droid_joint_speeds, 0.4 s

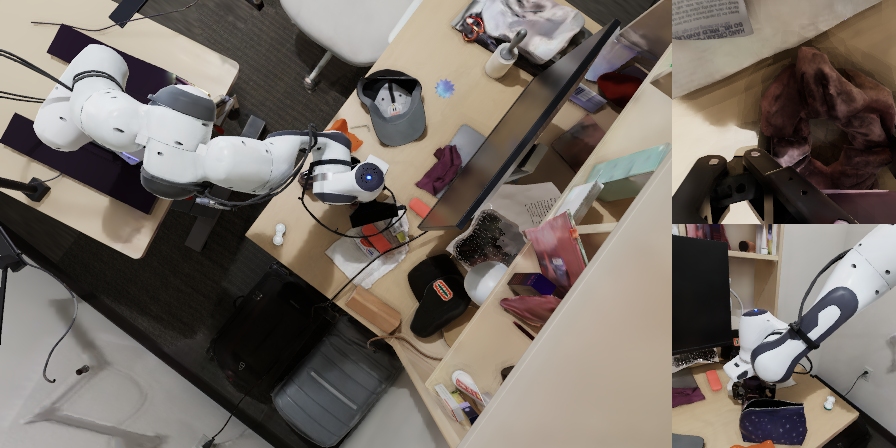R joints -6 51 19 -95 -26 142 -103, 653 127 6, -1 -1 -100, -76 -65 1, 72. Camera 660 -52 1360, -3 5 -100, 90 44 0

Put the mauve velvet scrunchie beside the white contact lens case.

[-0.29, -0.32, 0.08, -0.31, 0.05, -0.01, -0.09, 0.63]
